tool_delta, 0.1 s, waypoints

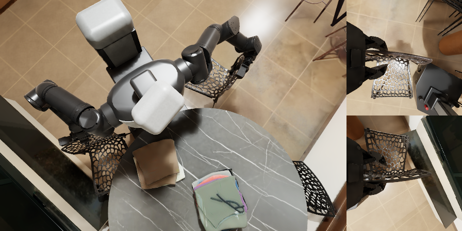R -616 1281 52, -28 95 -15, -40 3 92, 48. L 470 1274 545, -9 99 -11, -87 -2 50, 48. Camera 1203, 0 98 18, 100 0 0

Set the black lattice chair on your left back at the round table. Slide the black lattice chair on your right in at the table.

R500500500499500501457 L501500500500501500457
